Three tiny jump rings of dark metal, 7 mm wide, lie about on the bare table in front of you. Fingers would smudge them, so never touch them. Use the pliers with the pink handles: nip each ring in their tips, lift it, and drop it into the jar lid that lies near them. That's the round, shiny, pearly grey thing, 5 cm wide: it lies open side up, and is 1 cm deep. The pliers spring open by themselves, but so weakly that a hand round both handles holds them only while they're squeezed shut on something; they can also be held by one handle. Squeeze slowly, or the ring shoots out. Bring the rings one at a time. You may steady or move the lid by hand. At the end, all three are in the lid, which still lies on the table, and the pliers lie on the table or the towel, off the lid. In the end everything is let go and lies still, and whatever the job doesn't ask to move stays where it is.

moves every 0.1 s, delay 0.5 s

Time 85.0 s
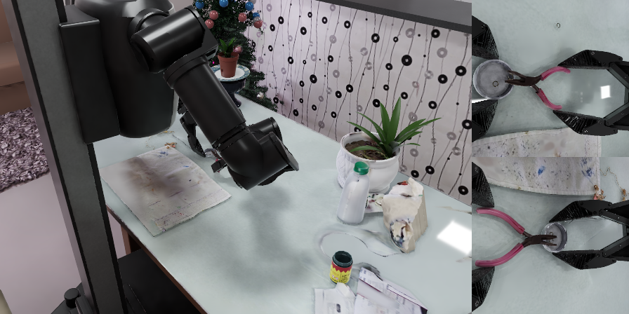C532 R486698547461571559584500555071e507619430 L474698566545571446423500436048e367618587

R497499504
R497500504
R497499503
R497499502
R498500502
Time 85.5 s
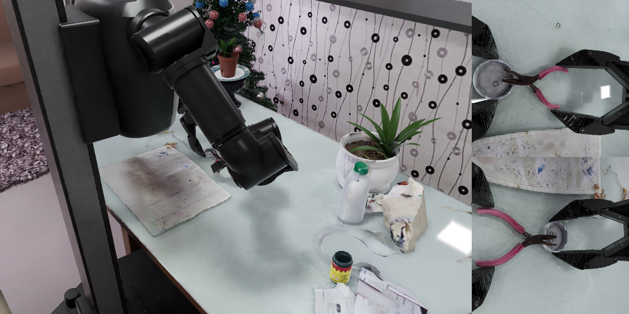C532 R486699548461571559584500555071e507619430 L474698566545571446423500436048e367618587

R498500502
R498500501
hold
hold
hold
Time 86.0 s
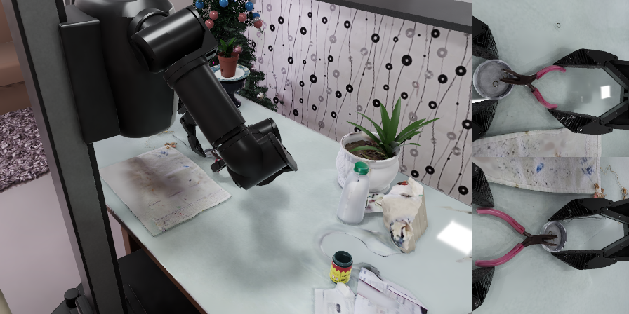C532 R485699549461571559584500555071e507620431 L474698566545571446423500436048e367618587

hold
R498501500501499500514
R498501501
R499502501500500501505
R499501502
R500501501
R500501501500500500504
R499501501500500500505
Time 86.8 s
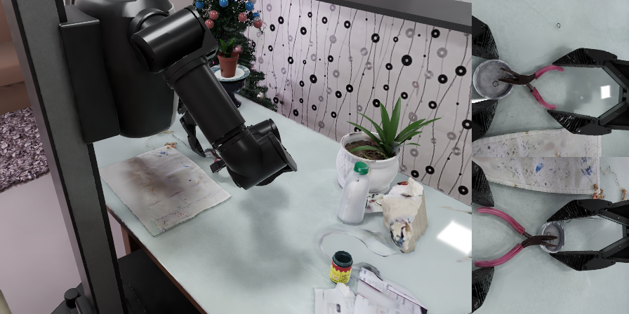C532 R485700549461571559583499555076e507620431 L474698566545571446423500436048e367618587

R499501502501500500505
R500501502
R500502501500500500509
R499502501500500500508
R499502502500500500506
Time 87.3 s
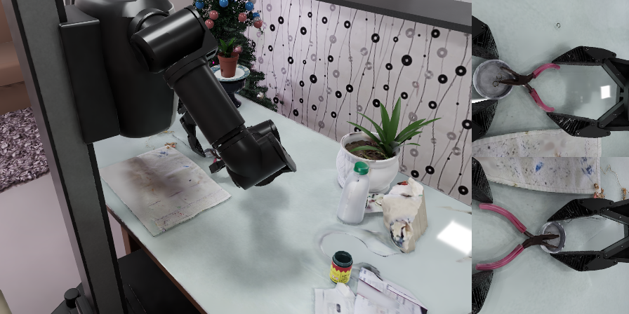C532 R485701549461571559583500555081e507620432 L474698566545571446423500436048e367618587

R500501502
hold
hold
hold
hold
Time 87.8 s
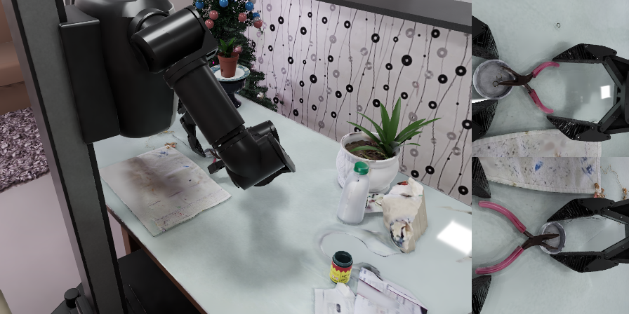C532 R484701550461571559583500555091e506621432 L474698566545571446423500436048e367618587

hold
R500496501
R500492501
R500488499
R501488497500502501500
R499491495500504503478
R496494492500505504478
R496496491499504504482
R497496493499503504492
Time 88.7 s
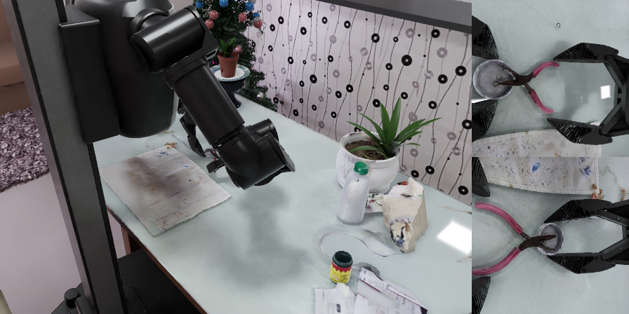C532 R483700550461571559583500555092e506621432 L474698566545571446423500436048e367618587

R497498495500504503477
R496500495500505503478
R494500494499504504482
R496499495499503504493
R497499496500503503500
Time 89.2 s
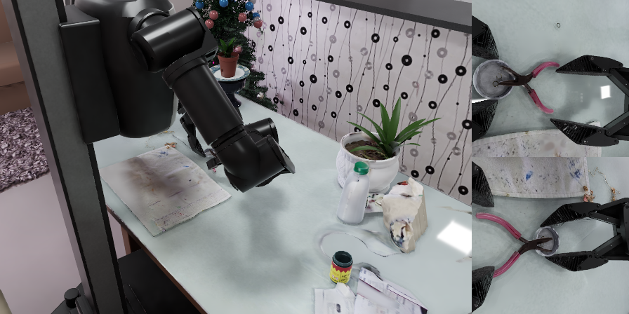C532 R482696548461569561586505550071e505620428 L474698566545571446423500436048e367618587

R498500496500503502500
R497501497499502502482
R498501498499502502482
R498501498500502502487
R497501498500502502495
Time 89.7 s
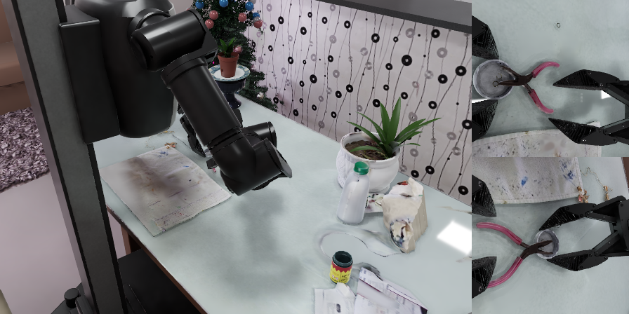C532 R481696546461567563589510544049e504620425 L474698566545571446423500436048e367618587

R498501498
R498501498500502501500
R498501498
R497501497500501502500
R499500498500502502500
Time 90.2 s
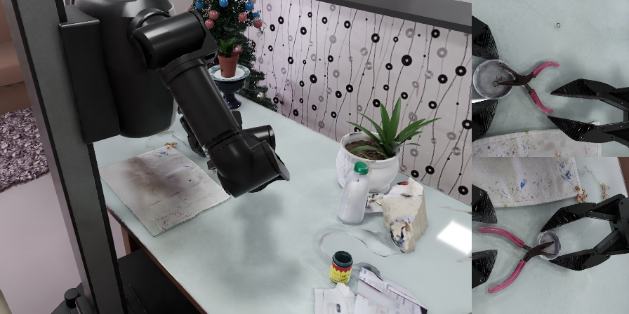C532 R479696545461566564590513541032e502620424 L474698566545571446423500436048e367618587

R499501497
R499502497499501501494
R498502498499501501494
R499502499500501501495
hold
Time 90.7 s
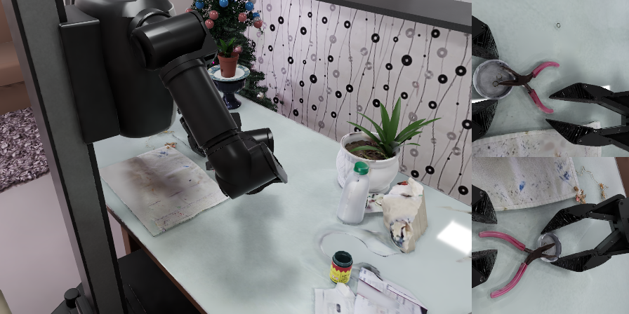C532 R478697544462565565591515539031e501620423 L474698566545571446423500436048e367618587

hold
R499501500
R499501500500501501475
R500501499500501501475
R500500499500500500484
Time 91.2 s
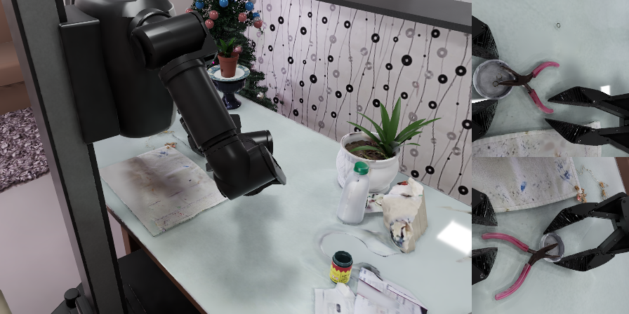C532 R478698543462565565591516537026e500620422 L474698566545571446423500436048e367618587

R500500500500500500493
R500500500500500500492
R500500500500500500492
hold
hold
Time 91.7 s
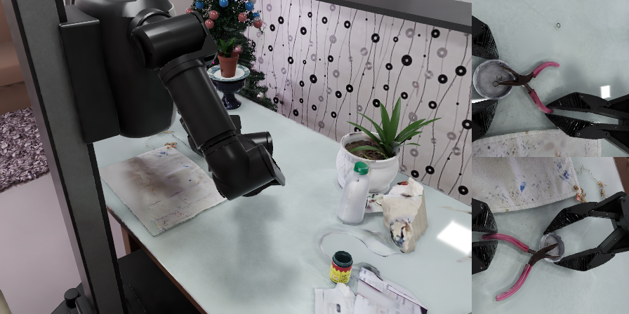C532 R478698543462565566592517537009e500620422 L474698566545571446423500436048e367618587

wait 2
R502495497
R504490494
R503491496
R504495495
R505496491
R508495488
R506495490
R509498494499500499492
R512499497498500498492
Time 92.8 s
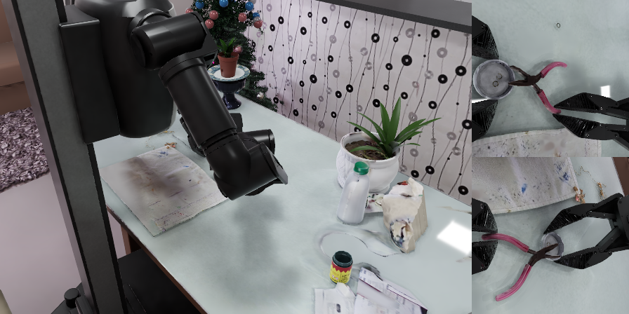C532 R479695541462565566592516537009e501618420 L474698566545571446423500436048e367618587

R515497500499500497492
R516497500499500497492
R516498499499500497492
R516498499499500496492
R516498499498500496492
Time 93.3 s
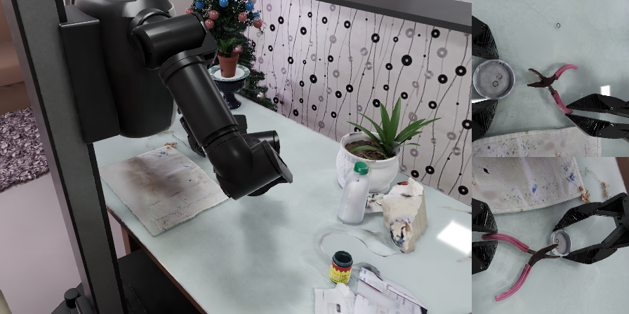C532 R483695536463567565592516536009e503615417 L474698566545571446423500436048e367618587

R515498500499500497492
R516497501499500497492
R517499499498500497492
R517498500499500497492
R517499500499500497492
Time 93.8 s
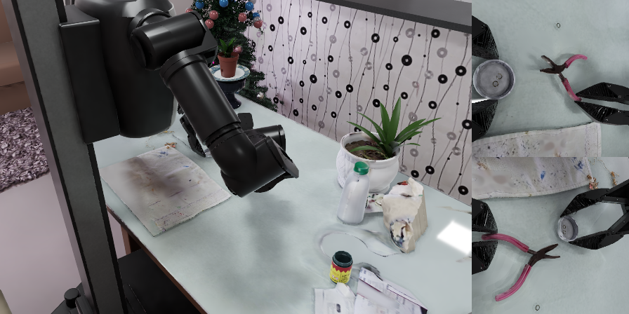C532 R490695535467571562593513535009e505614417 L474698566545571446423500436048e367618587

R513500499499500497492
R513499500499500497492
R514499499499500497492
R515499500499500497492
R513499499498500497492
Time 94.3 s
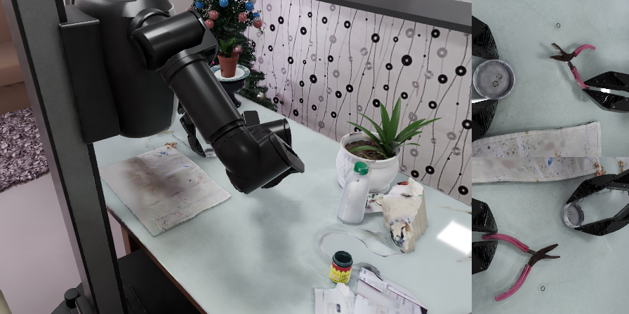C532 R498695535470574560593509535009e507612418 L474698566545571446423500436048e367618587

R512499499
R509498500499499498492
R510500499
R506499501
R505500500500500499492
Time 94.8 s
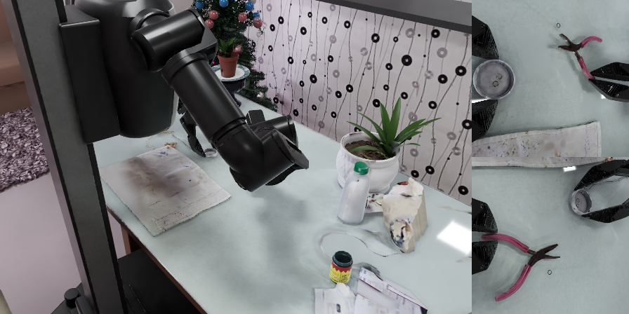C532 R504695534474577558594505534009e509611419 L474698566545571446423500436048e367618587

R505500500499500498492
R506500500
R506498501
R505499501500499499492
R505499501
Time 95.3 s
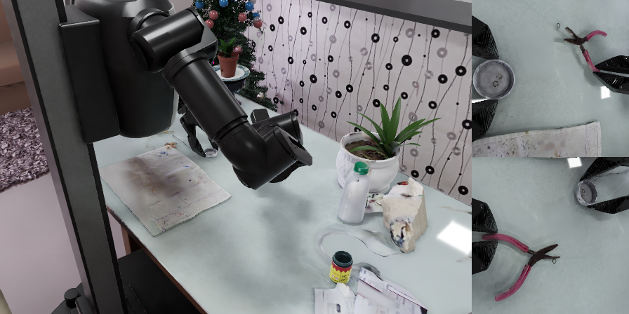C532 R509695534476579557594504535009e511611420 L474698566545571446423500436048e367618587

R504500500500500499492
R503500500
R503500500499500499493
R504500500
R502499502
